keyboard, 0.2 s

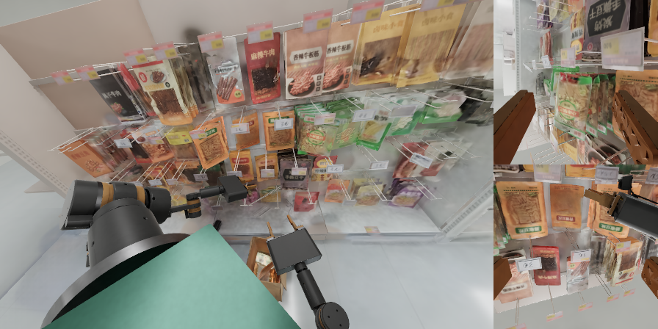R 32 556 340, -26 -5 96, -97 1 -26, 72. L -67 580 572, 85 31 42, -45 3 89, 42. Base. Head 49 43. Camera 1356, -10 62 78, 99 16 0

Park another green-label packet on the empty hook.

L> a4 r39 w17 i3 e1 l5 x1
